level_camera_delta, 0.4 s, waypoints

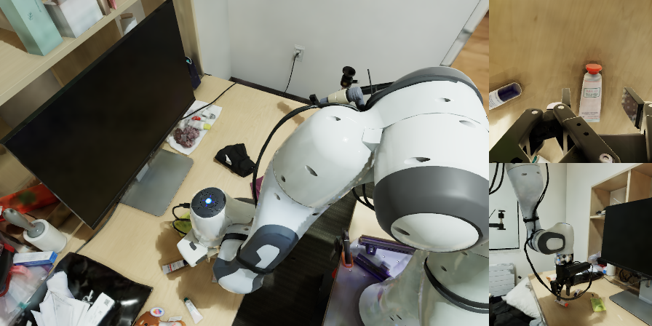R -73 875 278, -1 100 0, 100 1 -9, 56. Camera 921, 0 82 57, 100 0 0

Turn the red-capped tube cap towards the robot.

R497543498501504500501
